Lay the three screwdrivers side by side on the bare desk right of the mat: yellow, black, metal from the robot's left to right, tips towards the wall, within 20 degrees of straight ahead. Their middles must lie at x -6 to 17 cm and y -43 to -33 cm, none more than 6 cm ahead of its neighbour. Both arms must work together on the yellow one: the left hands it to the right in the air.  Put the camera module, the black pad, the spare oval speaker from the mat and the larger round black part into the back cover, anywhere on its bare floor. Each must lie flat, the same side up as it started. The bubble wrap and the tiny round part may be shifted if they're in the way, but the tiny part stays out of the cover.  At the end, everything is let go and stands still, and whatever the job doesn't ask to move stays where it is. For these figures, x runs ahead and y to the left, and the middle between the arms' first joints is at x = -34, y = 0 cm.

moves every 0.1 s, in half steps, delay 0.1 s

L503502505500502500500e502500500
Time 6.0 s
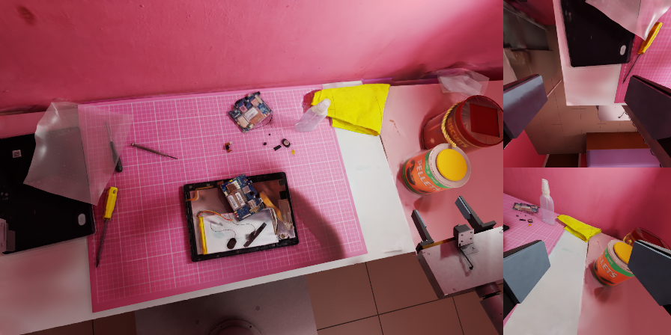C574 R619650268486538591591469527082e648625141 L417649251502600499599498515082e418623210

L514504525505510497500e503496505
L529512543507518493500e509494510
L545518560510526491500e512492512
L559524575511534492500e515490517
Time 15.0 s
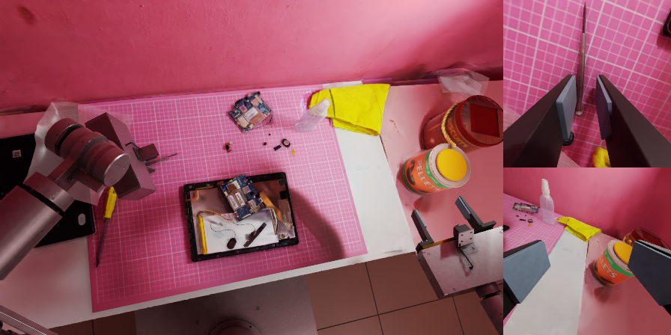C574 R619650268486538591591469527082e648625141 L472686294522597511545500411019e433606228

hold
L493500505500506500500
L486500510500514500500
L492500509500508500500
L500500502
L502502498
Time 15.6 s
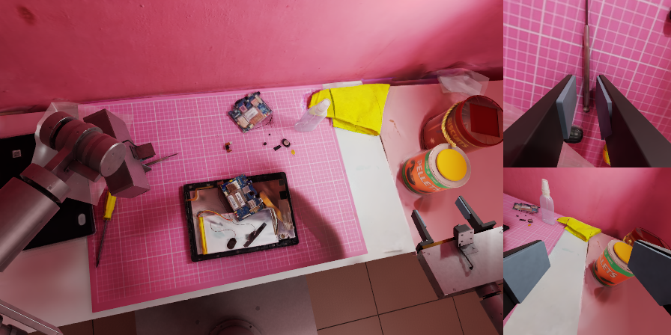C574 R619650268486538591591469527082e648625141 L470686295522597509539500408019e433604229

hold
L500502500500500500481
L500502500500500500481
L500500500500500500495
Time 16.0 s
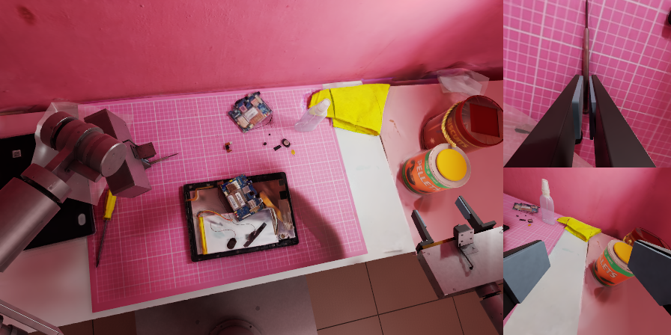C574 R619650268486538591591469527082e648625141 L470686295522597509540500408004e433604229

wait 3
L496496499
L492492499500500502497
L494482501
L498474500
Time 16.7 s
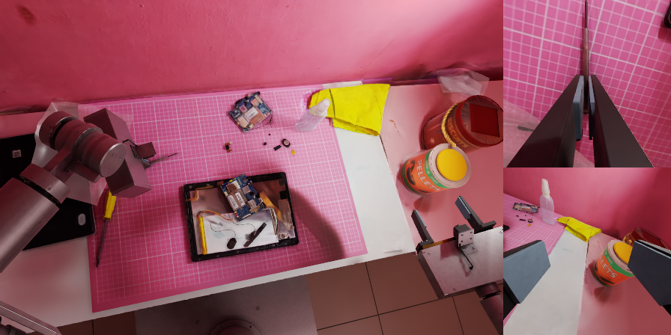C574 R619650268486538591591469527082e648625141 L470685294522597509540499408004e433604229

L500478500
L500478502
L500474500
L500476500
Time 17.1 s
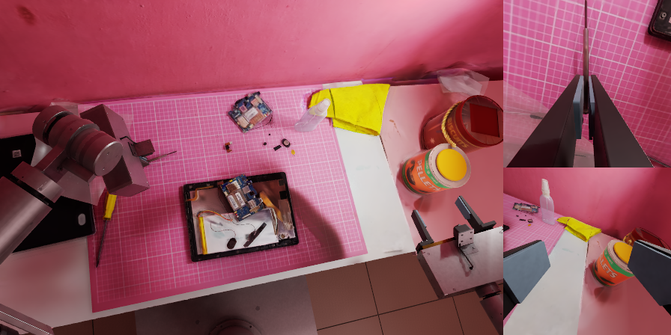C574 R619650268486538591591469527082e648625141 L470680294522597509539500408004e431603229

L500488502
hold
hold
hold
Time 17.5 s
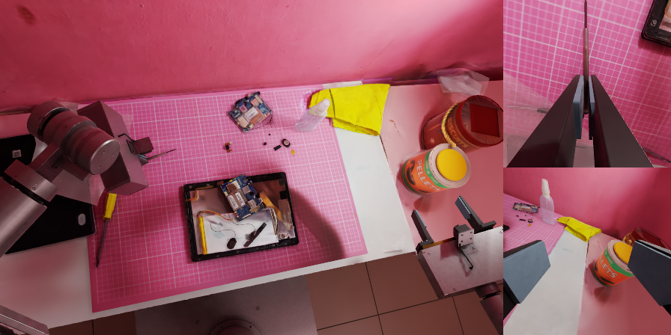C574 R619650268486538591591469527082e648625141 L470678295522597509540500408004e430604229

hold
L513502496499498496497e500504498
L551504488499490484497e506518491
L595504479497480469497e509536479
L631502467491472456497e517550470
L653486458485466445497e521558461
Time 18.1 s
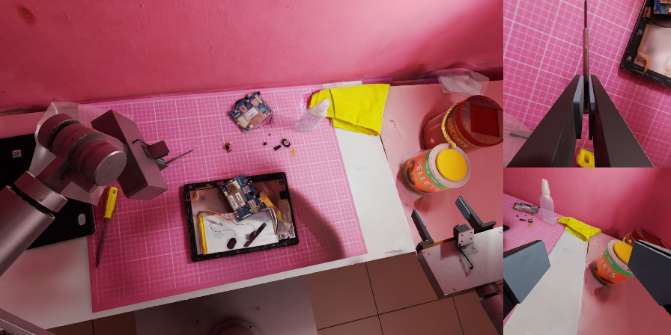C574 R619650268486538591591469527082e648625141 L488678291540591511551487415004e432610225

L660466453480462438497e522564453
L654448452475458433497e523568445
L637430456469456432497e524566439
L610420461466460436497e524558439
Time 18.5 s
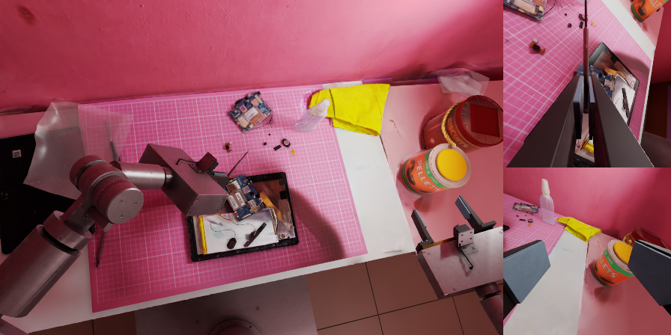C574 R619650268486538591591469527082e648625141 L521667282575564515559446440004e436622215

L582418471465464442497e524550443
L556424479468470450497e521540449
L533440487476478462497e515528460
L515466492485488477497e508516475
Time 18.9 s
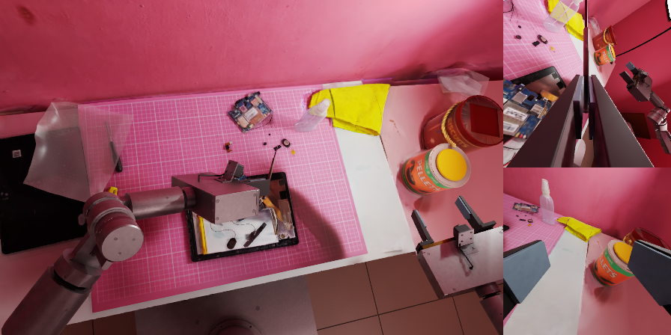C574 R619650268486538591591469527082e648625141 L534651277590537523543415468004e440631205

L505488497495496491497e504506490
hold
hold
hold
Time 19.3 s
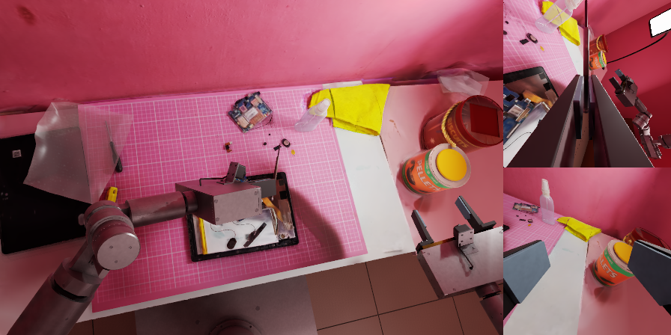C574 R619650268486538591591469527082e648625141 L535649277591534524540413471004e441632203

hold
R491504505499502506500e495506505
R465514518494504523500e484522524
R427522535490506547500e468542547
R388522551485506564500e454556569
R354518559480504574500e442562592
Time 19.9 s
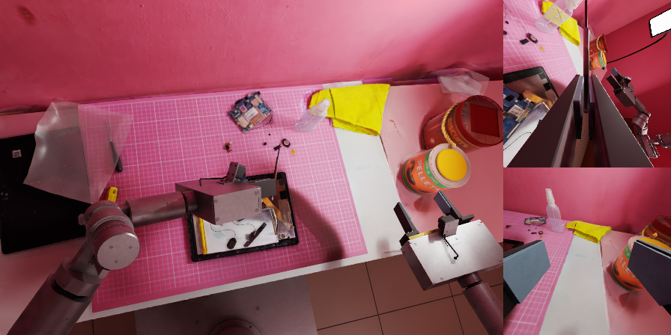C574 R605655274478540589597502524082e641632151 L534649277591534524540413471004e441632203

R324502562475500579500e434558607
R304484557471494578500e430548616
R300466546472488570500e432534618
R313456530472484558500e435520611
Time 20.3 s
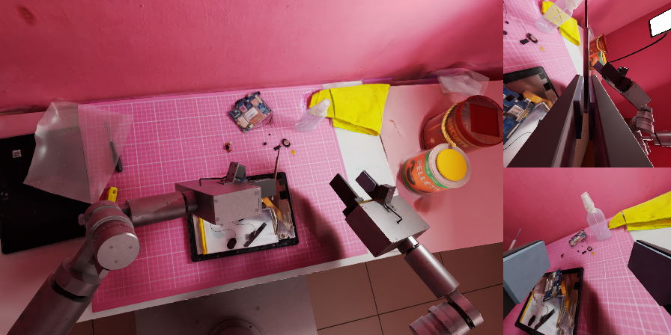C574 R565653285452538579578559519082e628642172 L534649277591534524540413471004e441632203

R337452516474482546500e444510596
R377456506481486531500e457502574
R429472500489492516500e474498544
R472488499497496508500e489500516
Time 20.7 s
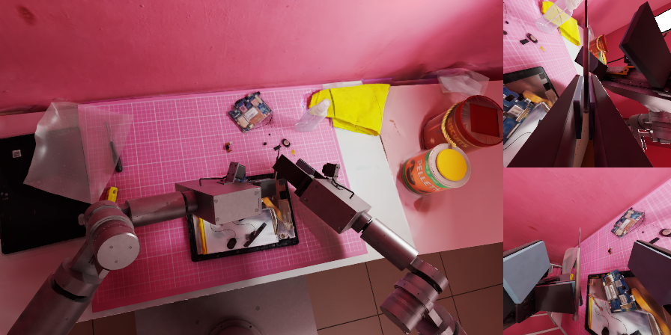C574 R540646287436535568560579516082e619644188 L534649277591534524540413471004e441632203

R494498501
hold
hold
hold
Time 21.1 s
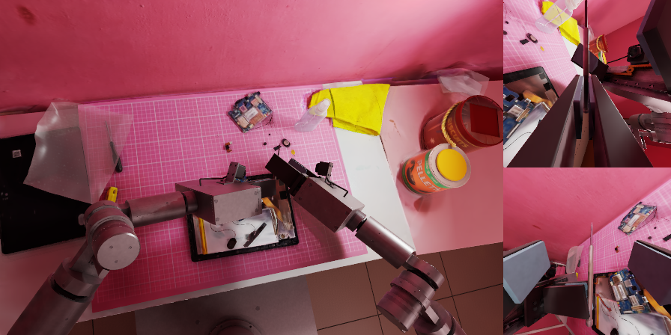C574 R537645287434534567558580516082e618644190 L534649277591534524540413471004e441632203

R500500502500500500460
R497500504500500500460
R497500504498500500462
R497502504498500500480e514500516
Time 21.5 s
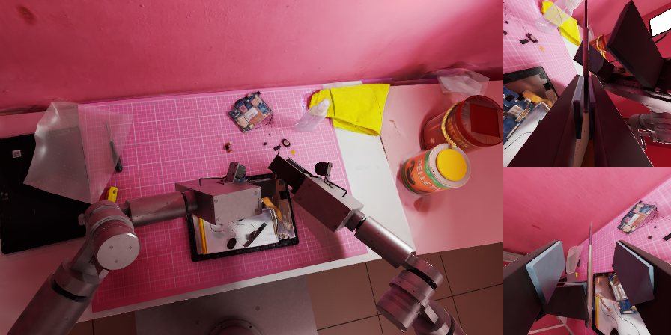C574 R537645287434535567558580515040e619644190 L534649277591534524540413471004e441632203

R497502504500500500490e517500517
R497502504
R497500504
R498500502500500500469
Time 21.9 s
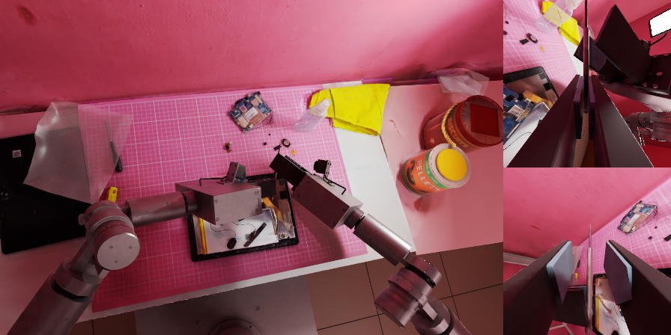C574 R537646288434535567558580515031e620644192 L534649277591534524540413471004e441632203

R500500502500500500469
R500500500500500500484
hold
hold
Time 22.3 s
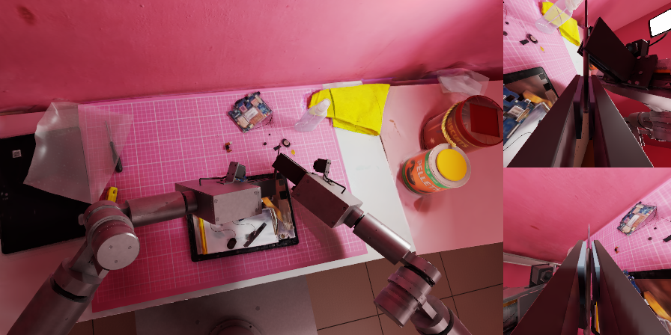C574 R537646288435535567558580515004e620644193 L534649277591534524540413471004e441632203

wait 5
L500500500500500500517
L500500500500500500517
L500500500500500500509
hold
hold
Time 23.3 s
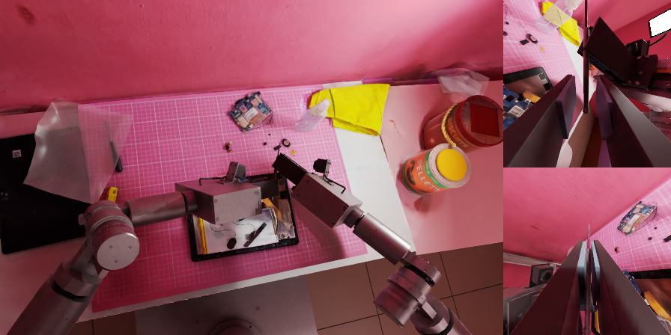C574 R537646288435535567558580515004e620644193 L534649277591534524540413471020e441633203

hold
L494500497
L488498496
L487496496
L486498498e466496509
L488498498e462494512
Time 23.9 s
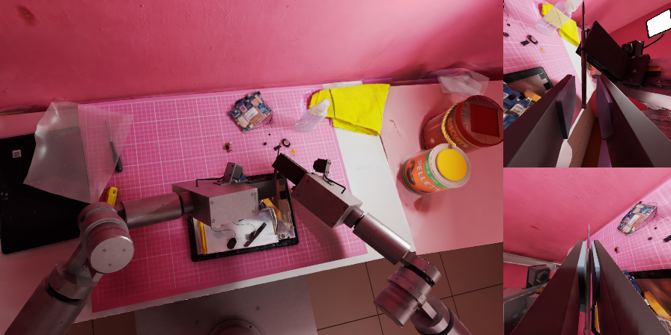C574 R537646288435535567558580515004e620644193 L533648276591533524539413471020e439633202

L486500498
L488498498
L492498499
L490492498500500502521
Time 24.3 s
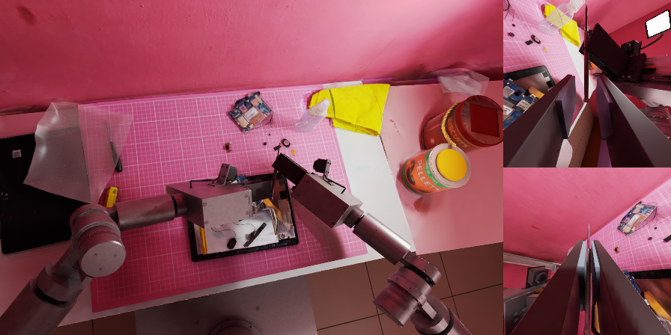C574 R537646288435535567558580515004e620644193 L530648276591533524540413471020e433632203

L484482497500500502521e472494508
L482480499500500500508e470494507
L488492500
hold
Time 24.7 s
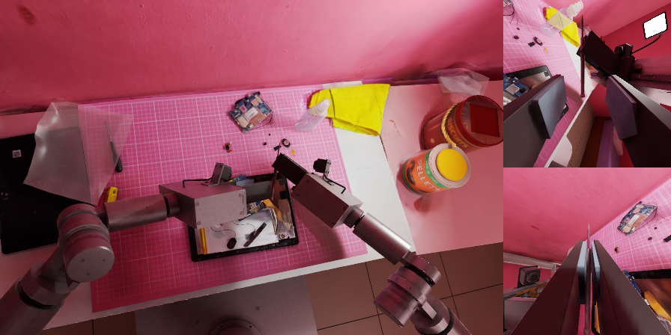C574 R537646288435535567558580515004e620644193 L528645275591534524540413471041e430632204

hold
hold
R514514500499500496497e512500504
R553548501496498477497e544500513
R606584499493494456497e583496526
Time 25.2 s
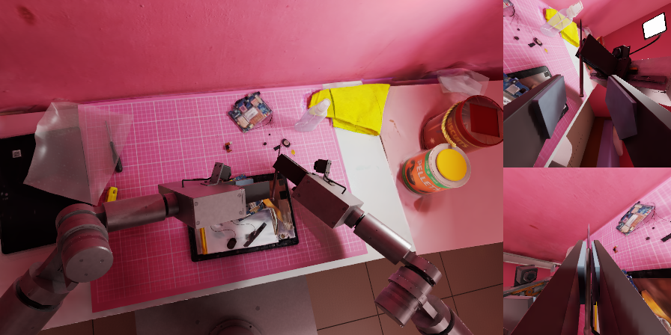C574 R539649288436539566561578514004e624644194 L528645275591534524540413471041e430632204

R657604495490492440497e616486533
R701606488487492429497e636472537
R726590481486492425497e640458533
R734566472484492426497e633446528
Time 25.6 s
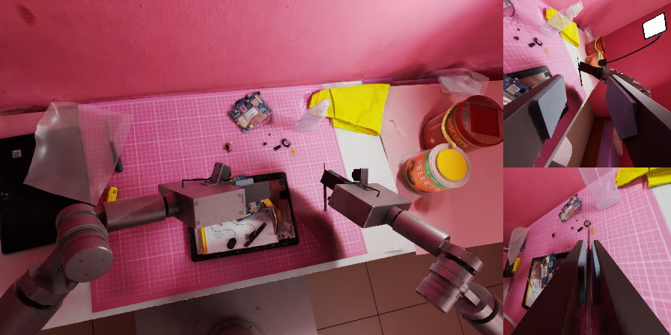C574 R575670286458570558589544513004e646640200 L528645275591534524540413471041e430632204

R716538469483492432497e614440523
R675516472484494447497e587446516
R608502481491498468497e551464508
R541498495498500489497e520486501
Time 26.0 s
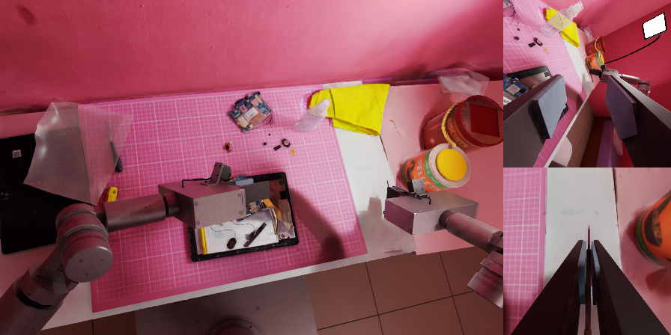C574 R618677279492588546599501515004e668629204 L528645275591534524540413471041e430632204

R506500499
hold
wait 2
R500512500
R500524500
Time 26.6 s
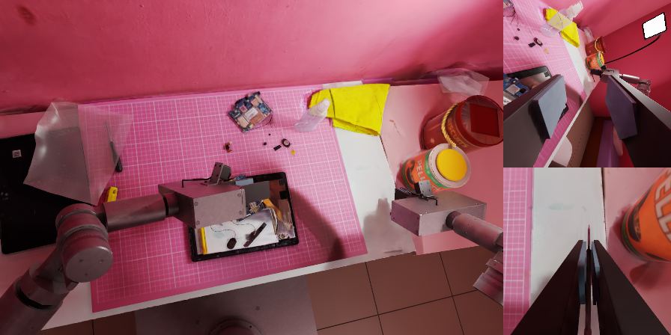C574 R618678279492588546599501515004e669628204 L528645275591534524540413471041e430632204

R500520498
R501520496
R500524498
R500518498
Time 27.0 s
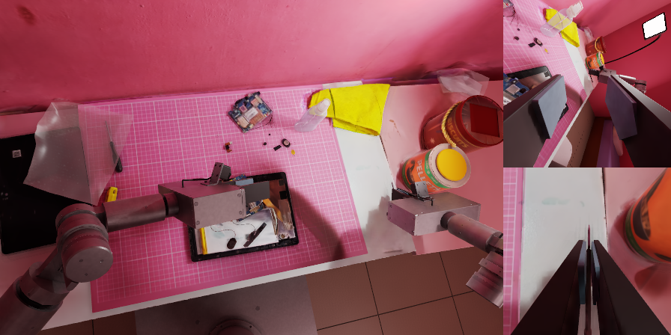C574 R618683279492588547599501515004e669629202 L528645275591534524540413471041e430632204

R500514498
R500516500
R500514500
R500508498
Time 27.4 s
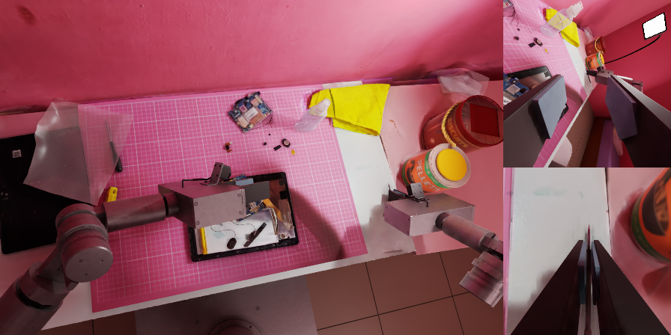C574 R618685279492588547599501515004e669629201 L528645275591534524540413471041e430632204

R500504498500500500514
R500502500500500500508
hold
hold
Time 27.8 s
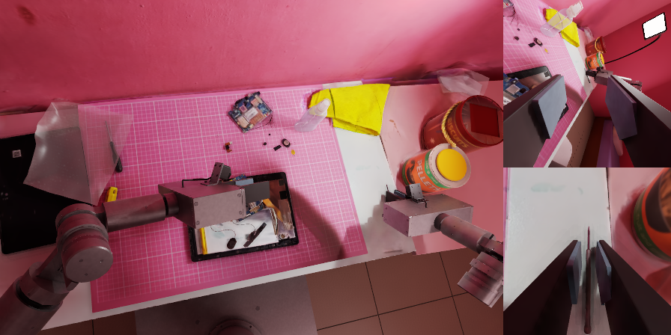C574 R618686279492588547599501515012e669629201 L528645275591534524540413471041e430632204

hold
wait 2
R500492500
R500484502
R502480502
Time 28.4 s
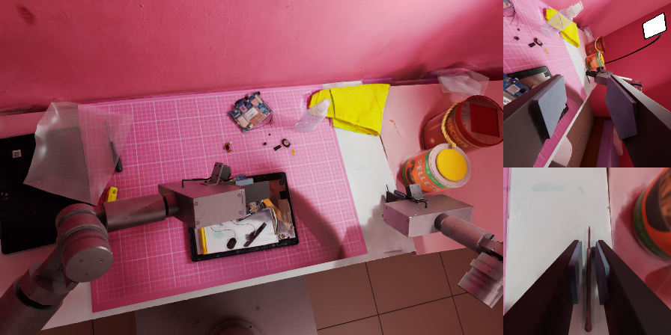C574 R618685278492588546599501515012e669629201 L528645275591534524540413471041e430632204

R502480502e496504499
R502482502e494504499
R500482502
R500476500500500498530
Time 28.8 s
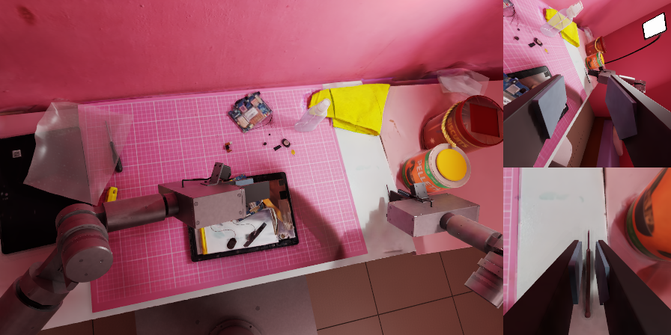C574 R618681279492588546599501515012e669629202 L528645275591534524540413471041e430632204

R500472500500500498529
R500470502502500500516
R500474502
R500486500
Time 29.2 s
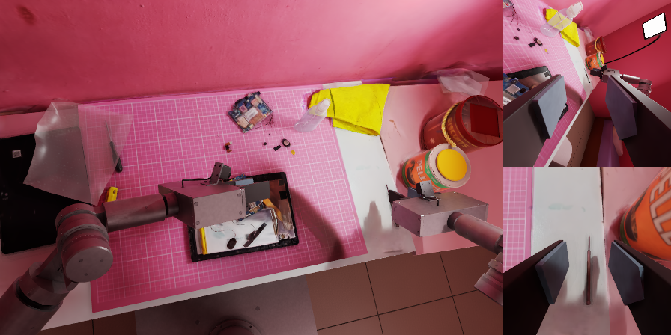C574 R618676278493588546599500515041e669629204 L528645275591534524540413471041e430632204

R500496500
hold
hold
L500508502499500504500e502498502
L498530512494498513500e508492511
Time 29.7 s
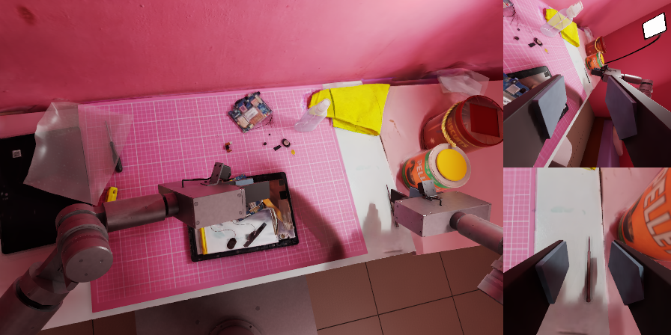C574 R618675279493588547599500515041e669629204 L527645276591535524541413471041e431631205

L492558525488494524500e514482525
L482580538484492534500e518474535
L466594547483488544500e525464545
L448596556482482550500e528456549
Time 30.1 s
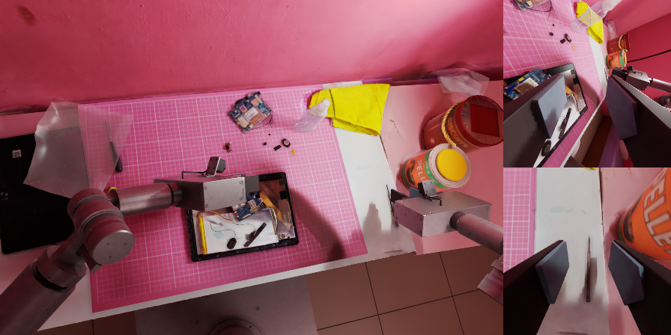C574 R618675279493588547599500515041e669629204 L522663283577560524564424485041e434626212

L427590563485478556500e532450552
L404574567488474561500e534444552
L387550573494470562500e535442548
L376524575500468559500e536442542
